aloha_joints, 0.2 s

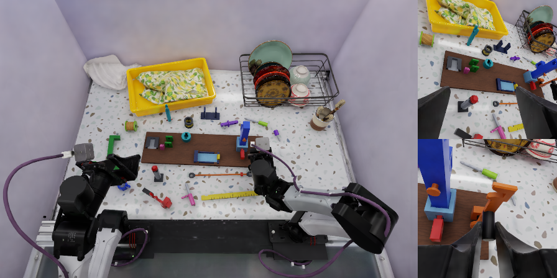R joints 49 69 12 36 53 1, 277 -196 100, 97 -11 -22, -5 -96 27, 16. L joints -4 8 38 -41 7 -27, 169 255 257, 96 -19 -19, -8 -88 47, 85. Camera -159 8 966, 49 -1 -87, 0 -100 1
[-0.068, 0.141, 0.665, -0.715, 0.125, -0.472, 1.00, 0.848, 1.208, 0.216, 0.630, 0.925, 0.015, 0.18]

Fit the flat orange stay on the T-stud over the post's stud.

[-0.068, 0.141, 0.665, -0.715, 0.125, -0.472, 1.00, 0.829, 1.247, 0.220, 0.665, 0.903, 0.002, 0.00]
